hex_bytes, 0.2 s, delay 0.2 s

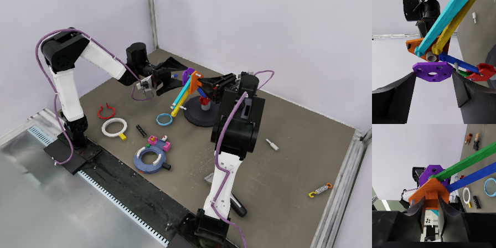R 58 548 720, -63 0 78, 1 100 1, 21. L -13 551 757, 85 0 -52, 0 100 0, 68. Camera 776, 0 73 68, 100 1 0

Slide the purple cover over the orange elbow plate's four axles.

800800800800800800FE4800800800800800800AFD
